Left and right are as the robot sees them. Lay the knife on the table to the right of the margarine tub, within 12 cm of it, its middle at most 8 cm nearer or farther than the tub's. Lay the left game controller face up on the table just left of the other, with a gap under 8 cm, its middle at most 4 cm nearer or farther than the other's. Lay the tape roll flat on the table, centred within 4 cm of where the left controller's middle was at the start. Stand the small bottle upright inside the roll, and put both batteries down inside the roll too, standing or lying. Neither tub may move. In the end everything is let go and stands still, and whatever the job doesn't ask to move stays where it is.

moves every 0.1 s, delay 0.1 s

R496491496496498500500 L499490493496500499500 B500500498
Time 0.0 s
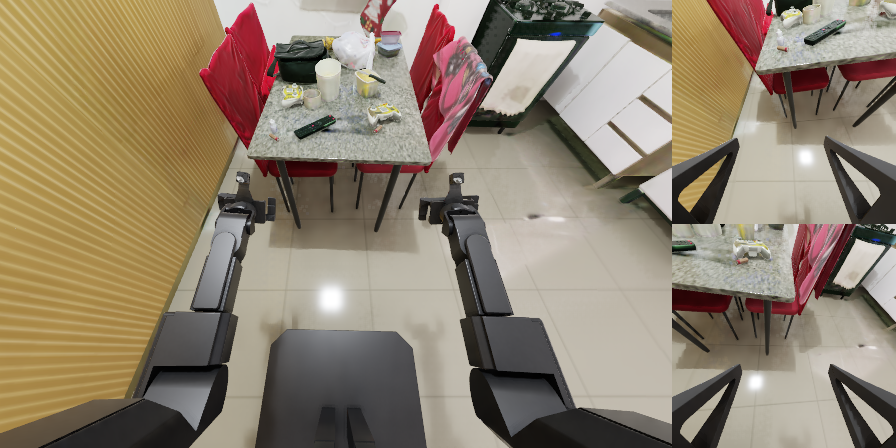C559 R576628350512552585599485495099e578606232 L435630352490552585599517501099e429606233

R490480491492495501500 L498481485492500498500
R486459490492493501500 L495462480492500497500
R486450488490491500500 L488455473489498497500
R481444491491490501500 L485448473489498498500
R482441494492490501500 L489447474490499497500
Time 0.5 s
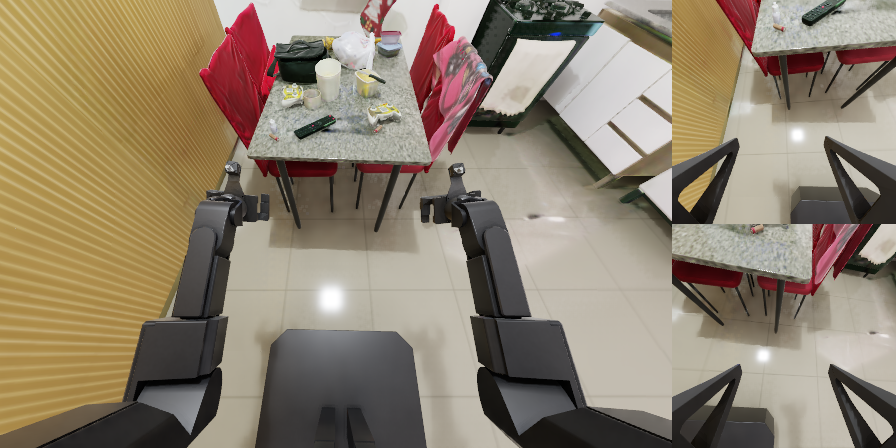C559 R570621342503572569599489508099e581605234 L436619341494571570600510498099e426605232

R481443493491490501500 L488447474490499498500
R483446491490491500500 L488445476490499498500
R482448491491490501500 L488446478491498498500
R482449491491490501500e619402562 L489450479492498498500e341376542
R502462489492489490500e601399555 L480465471487503508500e362370538
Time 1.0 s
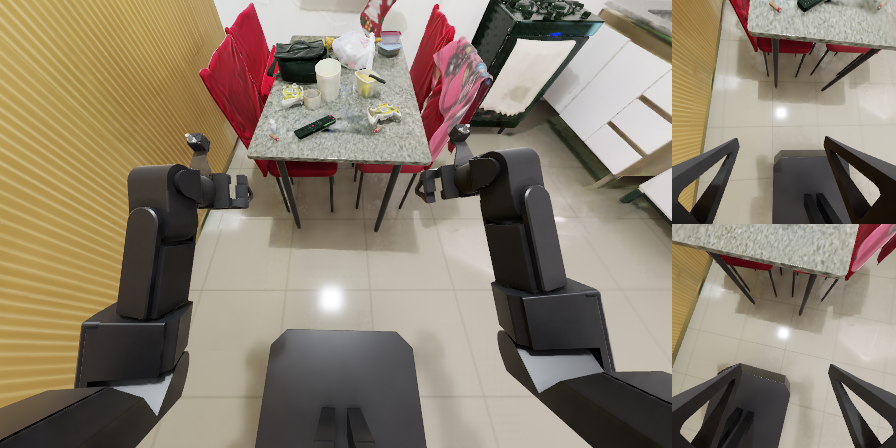C559 R558598335484587547597505524099e593595249 L435598328505585553600494500099e410596239

R498469492495491493500 L485472471487503507500e417393530
R483486493498494500500 L495483486496504506500
R490496495500496499500e503490508 L510496498500503499500
R497497499e503493503 L507504498
R499495500 L505503498
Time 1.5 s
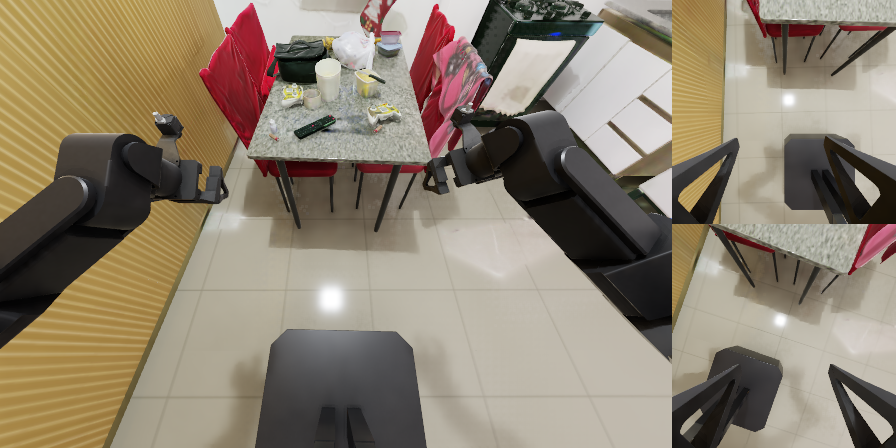C559 R558590332487591538595500532099e618569263 L429587321499590543600501499099e376561250

R499495501 L505503498
R498496500 L505503499
R499496500 L505502500
R499498500 L503501499
hold
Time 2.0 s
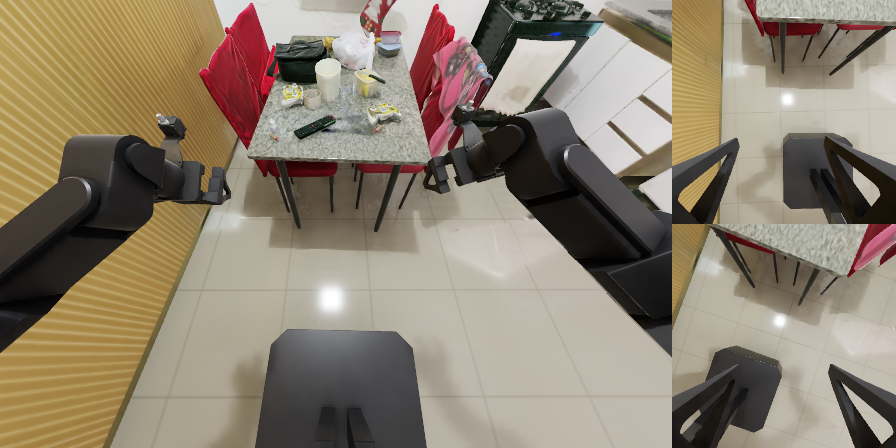C559 R557589332487591539595500532099e619568264 L430588321500591542600500499099e377562250

hold
B505500500
B510501499
B515501498
B519501498
B520502498
B520502497
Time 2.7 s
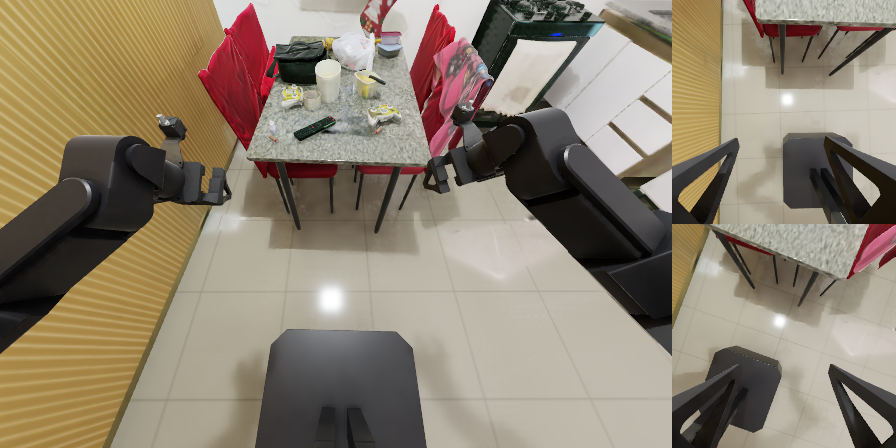C559 R561584329487591539595500532099e622563260 L433583317501591542600500498099e380557247

B520502497
B520503497
B521503497
B521503497
B521503497
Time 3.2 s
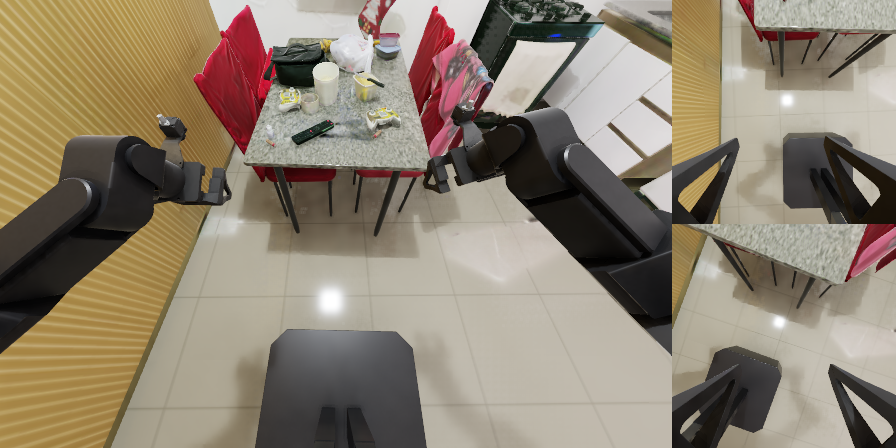C559 R555590328487591540595500532099e616570258 L427590317501591542600500498099e374564247

B521503497
B520503497
B520503497
B520503497
B520503497
